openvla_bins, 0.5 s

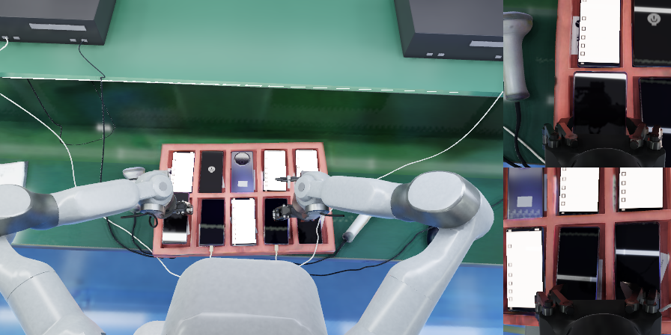R 116 164 1307, -15 36 92, 99 4 15, 81. L -237 147 1323, 1 29 96, 100 -3 -1, 78. Camera 1314, 1 -47 -88

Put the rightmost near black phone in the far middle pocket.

126 133 135 128 128 128 231 127 130 133 128 125 129 106
